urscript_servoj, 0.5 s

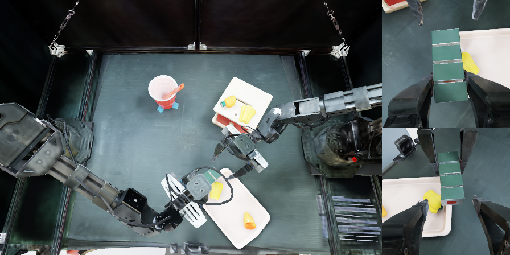R joints -5 -5 46 -93 -34 64, -91 -74 123, -52 63 -58, 77 64 1, 59. L joints -33 26 4 52 60 -101, -139 -13 93, 48 -52 -71, -76 -65 -3, 37. Camera -206 7 778, 35 2 -94, 1 -100 -1
servoj([-0.0923, -0.0884, 0.8077, -1.6190, -0.5997, 1.1133]) # right
rq_move(23) # right
servoj([-0.5757, 0.4528, 0.0614, 0.9116, 1.0415, -1.7611]) # left
rq_move(112) # left

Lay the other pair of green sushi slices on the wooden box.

servoj([-0.0291, 0.0983, 0.7257, -1.4425, -0.5817, 0.9225]) # right
rq_move(22) # right
rq_move(255) # left
